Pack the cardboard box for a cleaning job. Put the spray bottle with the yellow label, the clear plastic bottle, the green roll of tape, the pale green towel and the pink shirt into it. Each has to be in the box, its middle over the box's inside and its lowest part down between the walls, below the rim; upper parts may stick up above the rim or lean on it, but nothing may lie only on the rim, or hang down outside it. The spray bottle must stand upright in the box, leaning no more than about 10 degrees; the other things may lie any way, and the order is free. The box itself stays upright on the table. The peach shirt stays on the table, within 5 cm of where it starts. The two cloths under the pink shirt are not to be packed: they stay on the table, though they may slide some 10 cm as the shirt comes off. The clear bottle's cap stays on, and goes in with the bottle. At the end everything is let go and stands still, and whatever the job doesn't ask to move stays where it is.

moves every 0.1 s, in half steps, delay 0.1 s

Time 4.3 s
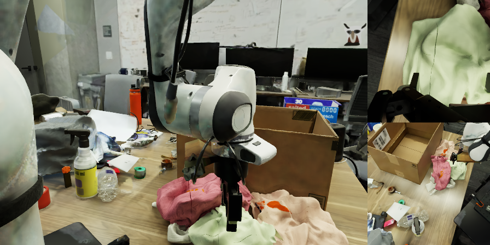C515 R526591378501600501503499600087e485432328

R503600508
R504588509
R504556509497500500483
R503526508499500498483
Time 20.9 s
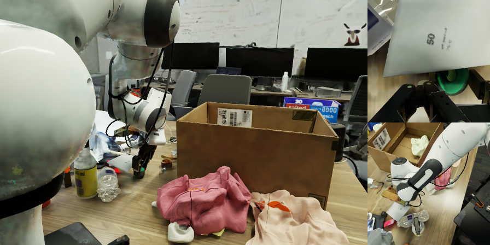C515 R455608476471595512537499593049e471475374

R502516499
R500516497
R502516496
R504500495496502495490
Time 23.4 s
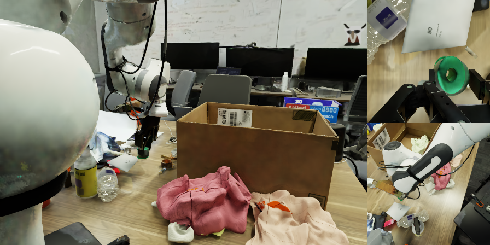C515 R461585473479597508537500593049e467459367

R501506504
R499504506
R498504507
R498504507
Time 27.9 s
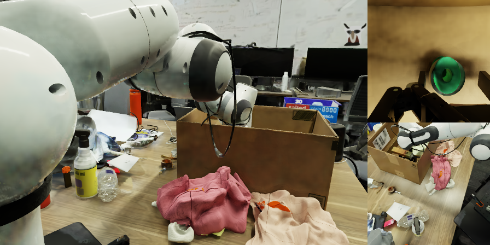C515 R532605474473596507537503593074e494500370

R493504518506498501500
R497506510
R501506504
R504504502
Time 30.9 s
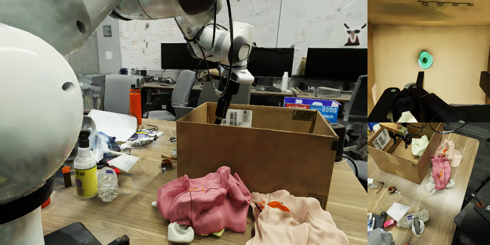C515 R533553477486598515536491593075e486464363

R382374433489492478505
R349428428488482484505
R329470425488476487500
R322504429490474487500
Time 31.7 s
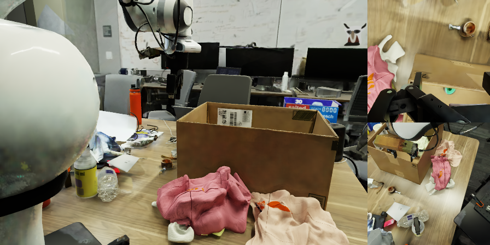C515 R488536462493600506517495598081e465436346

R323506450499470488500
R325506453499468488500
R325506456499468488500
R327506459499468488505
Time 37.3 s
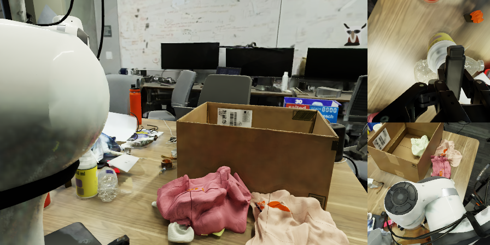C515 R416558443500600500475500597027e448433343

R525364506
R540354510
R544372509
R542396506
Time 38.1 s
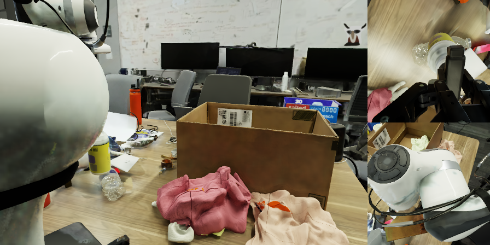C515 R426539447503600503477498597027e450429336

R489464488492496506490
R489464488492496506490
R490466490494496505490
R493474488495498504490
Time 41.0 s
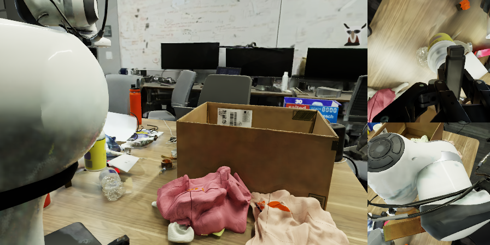C515 R425534446500600500476500597027e450428335

R628446561
R643418568499496498490
R643396568497494500490
R626374561496490498490
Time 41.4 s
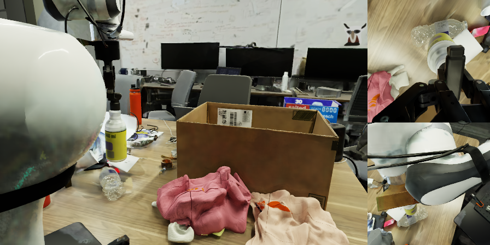C515 R444527453500600503476498597027e454429336

R608360557497488500490
R593348550497488500490
R586342548497488500490
R597350543497486500490
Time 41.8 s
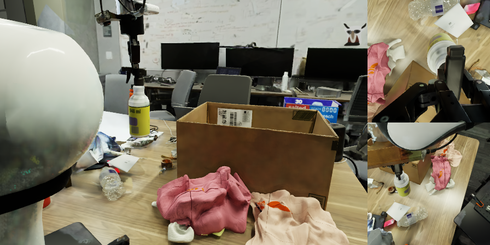C515 R462507461502600504473496596027e458430338

R613362541497486500490
R640396530497486500490
R662426523497488500490
R675460514497488500490
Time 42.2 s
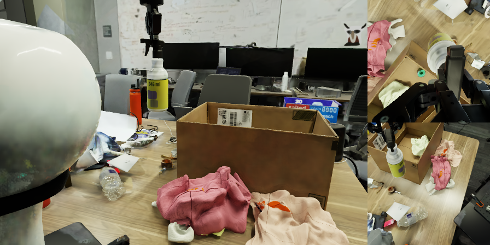C515 R479486464503600506467495594027e462432342

R679484506497488500490
R670518500497488500490
R659542499496488501490
R604594499494490502490
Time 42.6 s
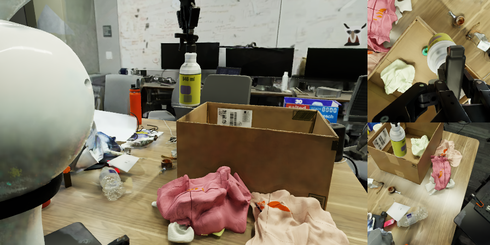C515 R507485464504600507463495593027e469437346

R556636508495494504490
R514668512495496504490
R492686509494496502490
R487690500492496503490
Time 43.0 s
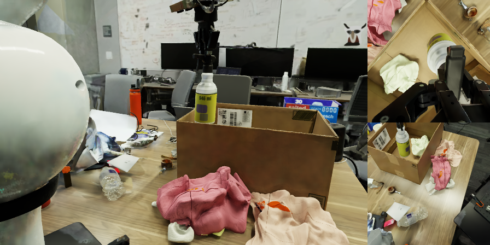C515 R518504465502600505461496592026e474441349

R486686495492496503490
R490668493494498502490
R491650494
R494618495
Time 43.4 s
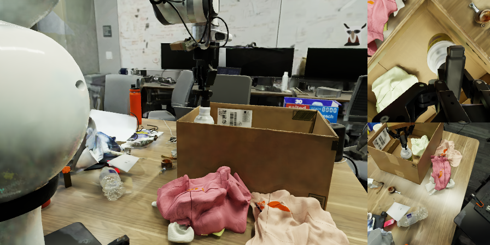C515 R517532465500600501460499592026e476444353

R496592495497498500490
R496572495
R499562496
R500560497
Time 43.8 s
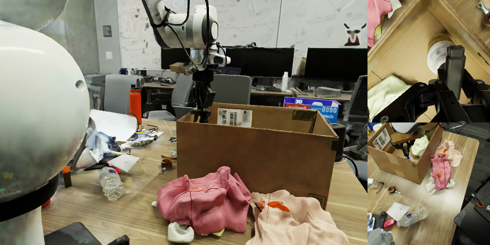C515 R516548465500600500460500592026e477448356

R500562497
R500544497
R500526497
R502508496
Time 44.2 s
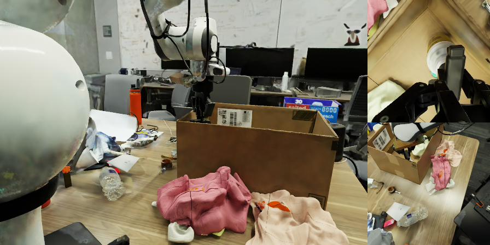C515 R516556465499600500460499592026e478450358

R499506496
R499506496
R499506496
R501506494
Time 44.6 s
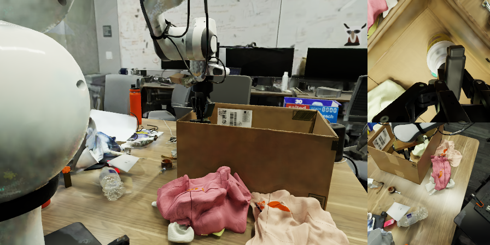C515 R516556465500600500460500592026e477450358

R501506494
R501506494
R501506494
R501506494
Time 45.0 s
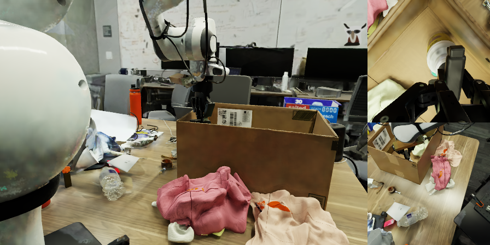C515 R516556465500600500460500591026e477450358

R499506496
R499506496
R499506496498500501523
R499506496498500501523
R499506496498500501523
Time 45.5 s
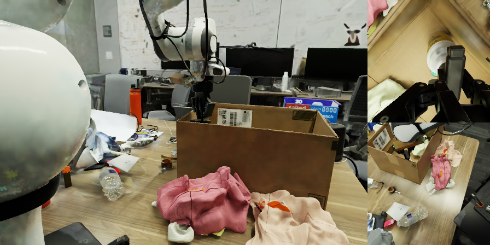C515 R516556465500600500459500591030e477450358

R497502500500500500516
R499492508503500500508
R498488511
R498488511
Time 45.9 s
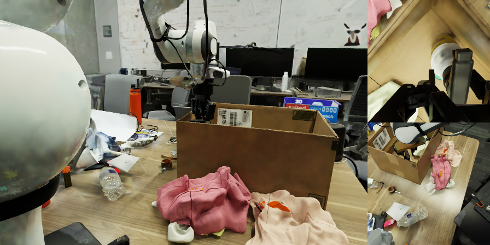C515 R516558463500600499459501591049e477450358

R499490508
R498490507
R496492505
R497496502
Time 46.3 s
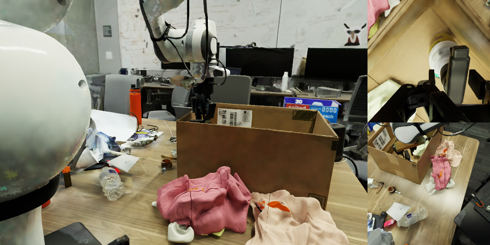C515 R516557465501600500459500591049e477450358

hold
R499470498
R500440497
R496390495
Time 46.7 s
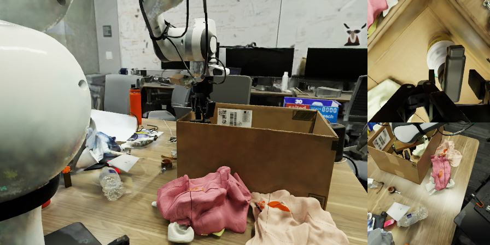C515 R516555465501600501459499591049e477449358

R493350490
R447360480496482501507
R406384471496466501507
R364438462494446499515
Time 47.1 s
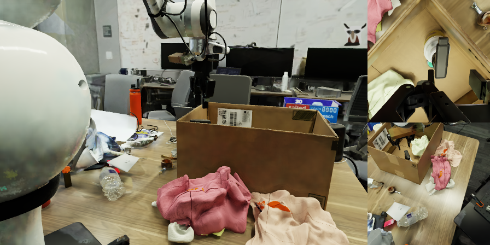C515 R513536466500600503456498590054e474444353

R342482453494434499509
R340512443493426498517
R344524439494422495509
R356538441497422492518
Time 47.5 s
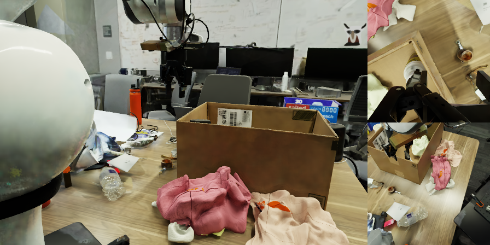C515 R489530464497600501429497571072e468438348

R364550442500422490509
R376572445501420492510
R385588446501420492500
R400608450503420490500
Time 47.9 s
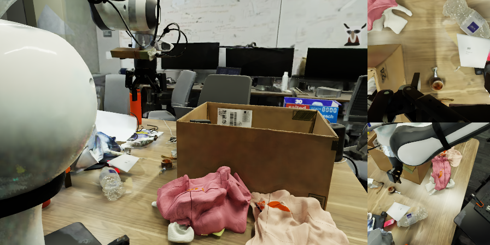C515 R465538458496600499407497538086e462434344

R411620454504420492500
R422632459504420492500
R428642464502420493500
R436646471502420493500
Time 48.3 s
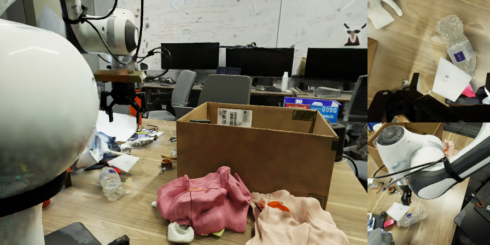C515 R449554451497600499400497499087e460435345

R436648475504422495500
R448624484502434496500
R457602490503446498500
R476562498503466498500
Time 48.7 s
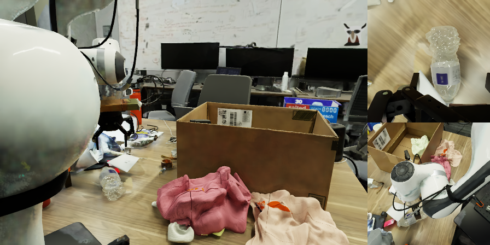C515 R438574446498600498407498464087e460440352

R491532504505480496500
R500512507505488496500
R503502508504492495500
R505502506504494495500
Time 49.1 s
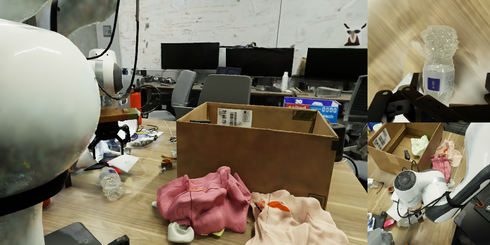C515 R436580445498600498411497455087e460443355

R504502505504496495500
R502502506
hold
hold
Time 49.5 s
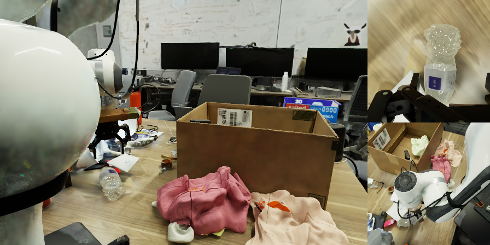C515 R436580446499600500412499452087e460443355

hold
hold
hold
hold
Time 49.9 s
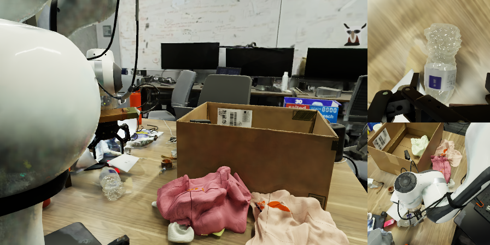C515 R436580446500600500412500452087e460443355

hold
hold
hold
hold
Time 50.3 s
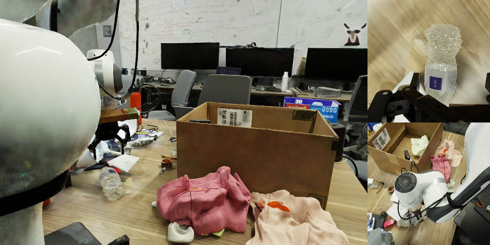C515 R436580446500600500412500453087e459443356

hold
R500528500
R500556500500502500500
R500586500
R500606500
R500610503
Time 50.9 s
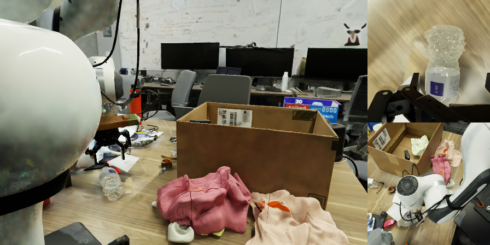C515 R437587446501600500412501453087e459446359

R499606508
R498592514
R498580517
R498552517500502500494
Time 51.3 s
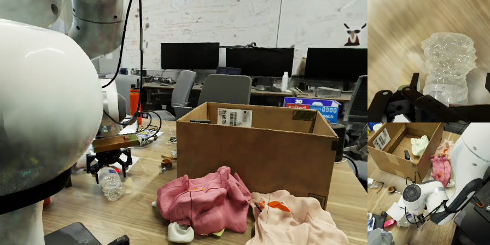C515 R437602444500600500412500453087e459454365

R498526517500502500494
R498506517500502500490
R499494516500502500495
R501492512500502500460
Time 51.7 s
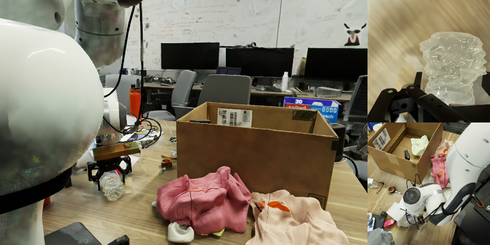C515 R437608445500600500411500454078e459458368

R500494507500502500460
R501496504500500500460
R501498504500500500460
R500498503500500500460
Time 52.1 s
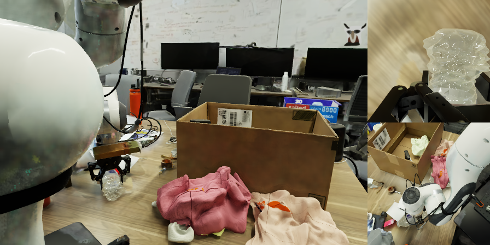C515 R437607446500600500411500454064e459458368

R500498503500500500460
R500498503500500500460
hold
hold
hold
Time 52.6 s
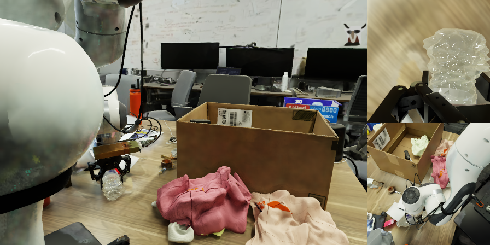C515 R437607446500600501411500454064e459458368

hold
R491488492
R482476483
R478452481
R480428480
R489394476
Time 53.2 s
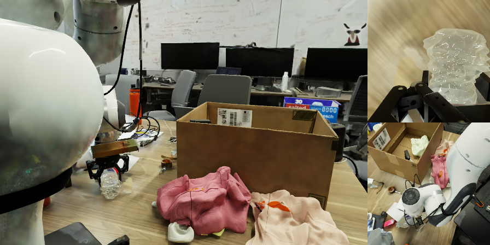C515 R434605447499600502411500454064e458457367

R496368471
R500372467
R504384465494504502490
R504424462494502502490
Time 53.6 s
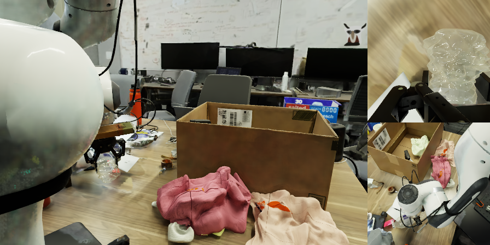C515 R433590448501600503411502454064e457449362

R504460462492500503490
R501484464494500505490
R499496468494500505490
R498496471494500505490
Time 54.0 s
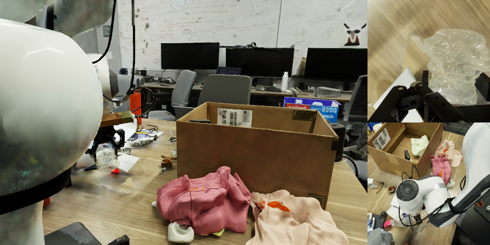C515 R433583447502600503411503454064e457444357

R499494476495500506490
R500490480496498505490
R502490486
R501490492
